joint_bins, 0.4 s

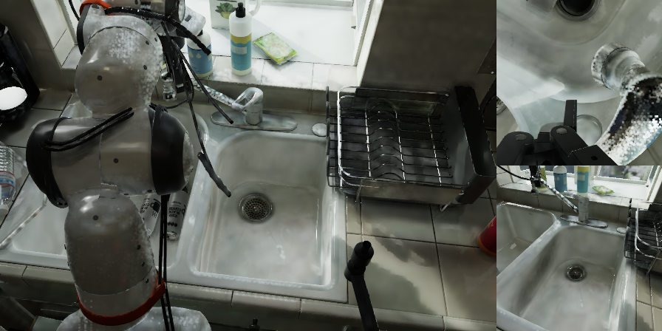R joints 13 16 -2 -88 0 105 67, 640 127 168, 0 0 -100, 82 57 0, 66. Camera -159 -222 919, 60 12 -79, 20 -98 0

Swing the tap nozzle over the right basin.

126 94 127 81 127 140 93 191
